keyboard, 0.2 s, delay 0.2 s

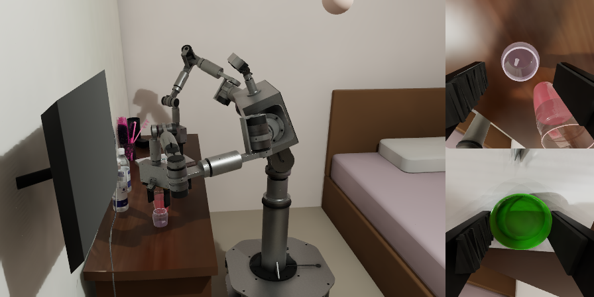R -262 800 2128, 0 100 0, -63 0 77, 56. L -257 741 1413, 1 100 0, -86 1 51, 72. Base. Camera 848, 0 34 94, 100 0 0

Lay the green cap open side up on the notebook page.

R> f4 x6
